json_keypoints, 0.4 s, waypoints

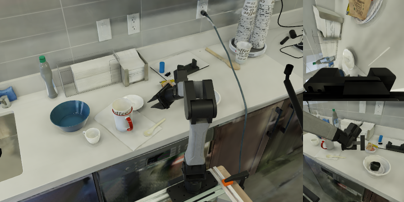R 400 -15 69, 70 35 -62, -54 -32 -78, 26. Camera -475 401 921, 68 -33 -65, -44 -90 -1
{"arm": {"points": [315.8, -57.6, 143.3, 412.0, -7.8, 86.7, 387.1, -22.7, 50.4]}}

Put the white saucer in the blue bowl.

{"arm": {"points": [373.0, -29.2, 98.5, 468.8, 22.5, 42.9, 443.8, 8.7, 6.4]}}
